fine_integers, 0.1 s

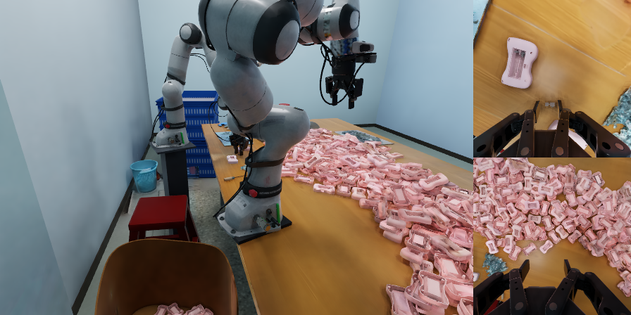R 340 -469 359, 18 0 -98, -2 -100 0, 70. L 232 93 18, 1 0 -100, 23 -97 0, 38. Camera -464 -1113 527, 46 81 -36, 87 -49 0
33951,-46863,35922,31284,-277,2808,6974,23189,9284,1822,31196,3680,115,3797

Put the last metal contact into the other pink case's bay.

33945,-46855,35925,31269,-285,2807,7016,23033,9167,1755,31210,3682,60,3401
